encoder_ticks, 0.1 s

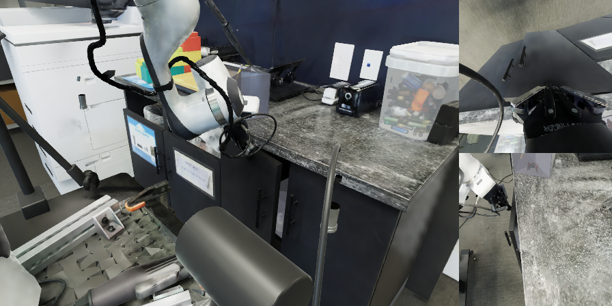R joints 29 53 -17 -105 -32 182 64, 673 188 -57, 43 -5 -90, 17 99 3, 0. Camera 87 -401 401, 57 67 -48, 76 -65 0
2383,2651,1854,848,1686,4115,2779,0

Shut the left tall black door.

2373,2679,1850,886,1655,4144,2733,0
